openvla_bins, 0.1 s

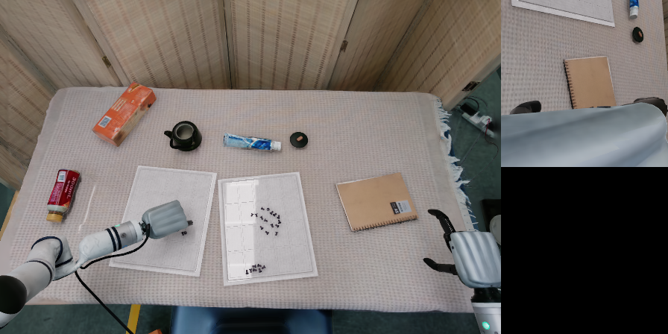R 413 161 666, -42 -11 90, 2 -99 -11, 103, tips -17 69 145, -20 159 147, -29 79 93, -42 84 75, -56 85 63. L -215 179 859, 7 52 85, 90 -41 18, 10, tips 5 99 111, 25 114 141, 24 81 82, 39 86 72, 57 83 68. Camera 875, -2 -42 -91

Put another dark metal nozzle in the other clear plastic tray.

128 128 128 128 128 128 255 128 128 128 128 128 128 128 128 128 128 128 128 128 128 128 138 123 119 129 128 129 6 128 128 128 128 128 128 128 128 128 128 128 128 128 128 128
